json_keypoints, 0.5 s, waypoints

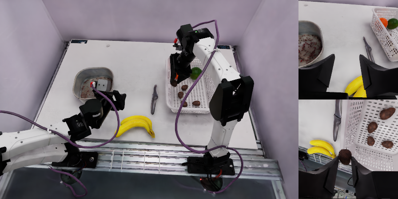R 337 -135 180, 14 28 -95, 13 -96 -26, 29. L 258 121 165, 95 -27 -15, -24 -95 18, 60. Camera -164 -49 821, 52 3 -85, 5 -100 -1
{"right": {"points": [321.1, -168.6, 294.3, 334.1, -111.5, 186.7, 340.7, -158.7, 173.8]}, "left": {"points": [143.9, 152.9, 183.6, 248.6, 82.7, 172.6, 267.7, 159.2, 157.9]}}

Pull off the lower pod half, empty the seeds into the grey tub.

{"right": {"points": [305.5, -111.4, 283.5, 317.7, -63.6, 171.8, 307.7, -106.2, 161.5]}, "left": {"points": [127.3, 102.0, 159.2, 224.8, 24.0, 153.1, 251.6, 88.6, 157.3]}}
